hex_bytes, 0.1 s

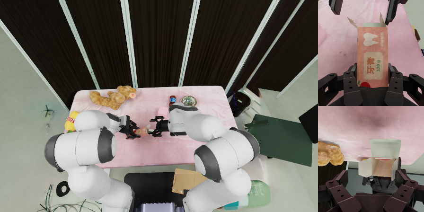R -36 1013 527, -85 49 18, -14 12 -98, 77. L -116 1063 507, 74 67 2, 3 0 -100, 44. Camera 1197, 2 82 57, 100 -2 0

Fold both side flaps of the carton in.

8008008007FF80A80330E800800800800800800F59
